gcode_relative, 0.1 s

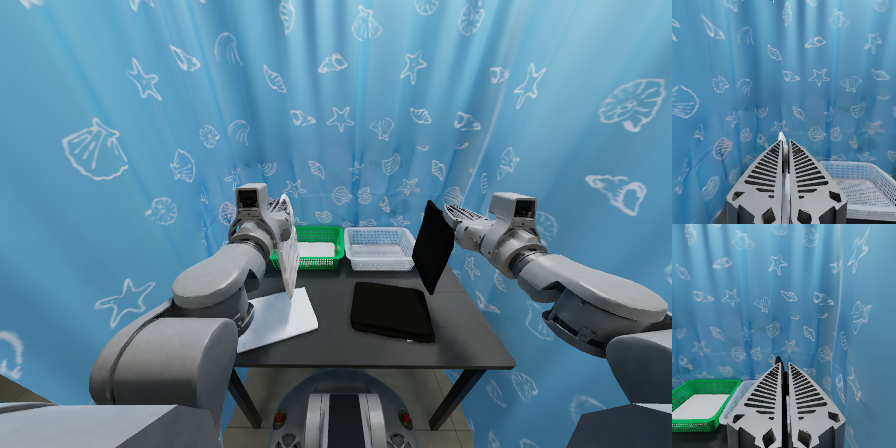R 366 -291 421, 100 0 -9, 0 -100 0, 9. L 368 177 439, 100 4 -8, 4 -100 0, 9. Base. Camera -117 24 656, 86 0 -50, 0 -100 0

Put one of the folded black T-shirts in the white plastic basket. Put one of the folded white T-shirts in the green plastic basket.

T1 G91 G1 X5.0 Y-2.5 Z0.7 A-0.2 B0.0 C-0.1 S0.2
T2 G91 G1 X5.7 Y-3.2 Z-0.4 A-0.2 B0.1 C-0.1 S0.0
